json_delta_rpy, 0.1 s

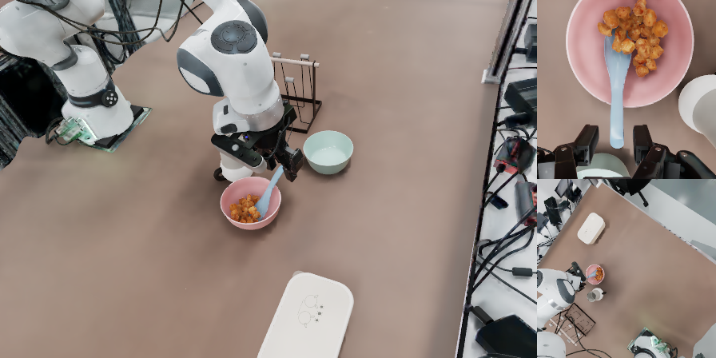R 584 -64 76, 4 17 -98, -96 27 1, 38. Camera 879 -595 741, -35 56 -75, 91 41 -12

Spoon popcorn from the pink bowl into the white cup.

{}
